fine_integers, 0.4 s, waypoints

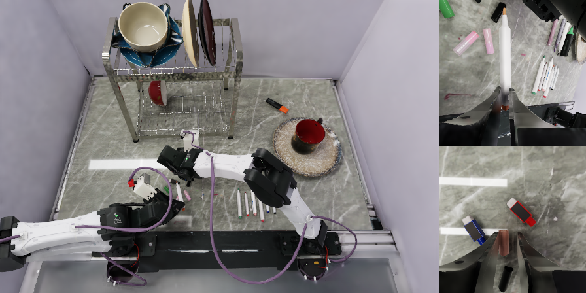R 286 104 25, 68 2 -74, 3 -100 0, 25. L 114 129 88, 69 -37 -62, 28 -65 70, 12. Camera -172 20 956, 50 -3 -87, -1 -100 2
28557,10416,2500,-29204,-499,-11370,2458,11400,12871,8769,22578,7250,8036,1191

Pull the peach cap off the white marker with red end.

30013,3835,7234,-29474,1298,-11661,2420,12306,10599,8572,24998,5267,9148,0
